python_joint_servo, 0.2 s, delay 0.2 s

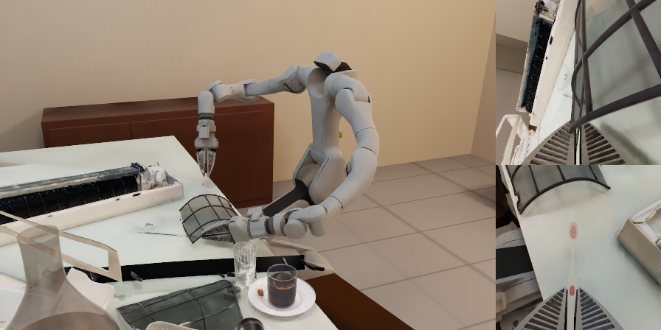R joints -41 -65 -45 -121 26 -66 57, 482 -165 66, 14 40 -90, 92 -38 -2, 10. L joints 74 52 14 -56 39 -56 -1, 615 309 32, 74 -61 -30, -37 0 -93, 5. Camera 963 1684 803, -32 -88 -34, -94 34 0
right.servo_j([-0.710, -1.136, -0.779, -2.109, 0.453, -1.152, 1.002])
right.gripper.move(0.010)
left.servo_j([1.293, 0.902, 0.241, -0.979, 0.676, -0.970, -0.011])
left.gripper.move(0.005)

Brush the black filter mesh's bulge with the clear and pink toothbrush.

right.servo_j([-0.428, -0.754, -1.081, -1.811, 0.566, -1.068, 0.950])
right.gripper.move(0.000)
left.gripper.move(0.000)
